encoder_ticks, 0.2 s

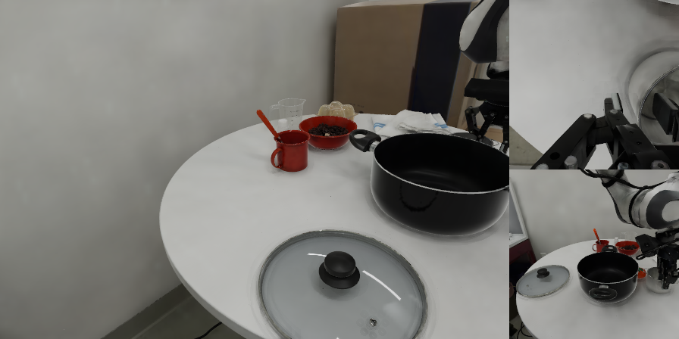R joints -20 43 -14 -99 13 142 28, 565 -355 56, 1 0 -100, 93 38 0, 34. Camera 141 382 418, 82 -31 -49, -39 -92 -7
1824,2537,1891,918,2196,3663,2366,34

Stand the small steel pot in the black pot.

1823,2537,1892,918,2196,3663,2364,34
